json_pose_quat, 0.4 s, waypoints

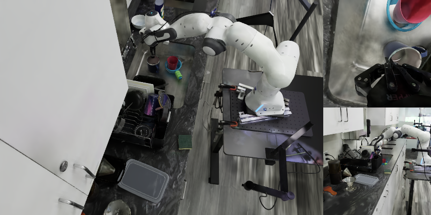R 666 -360 -58, 1 5 -100, -24 97 5, 6. Camera 472 771 1187, 6 -50 -86, -99 -12 0
{"arm": {"position": [0.666, -0.360, -0.058], "rotation": [0.008, -0.119, 0.993, 0.025], "gripper": 0.006}}

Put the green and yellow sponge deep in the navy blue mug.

{"arm": {"position": [0.660, -0.356, -0.005], "rotation": [0.007, -0.122, 0.992, 0.024], "gripper": 0.058}}
